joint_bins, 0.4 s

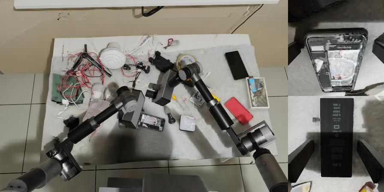R joints 148 -95 -132 -47 45 84 -43, 567 0 17, 7 31 -95, 97 -23 0, 49. L joints -112 -93 143 -93 -26 99 -135, 440 77 15, -5 -23 -97, 97 -23 1, 82. Camera 58 59 1228, 38 0 -92, 5 -100 2

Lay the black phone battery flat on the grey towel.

130 136 133 101 130 151 139 147 122 130 123 108 120 149 122 255
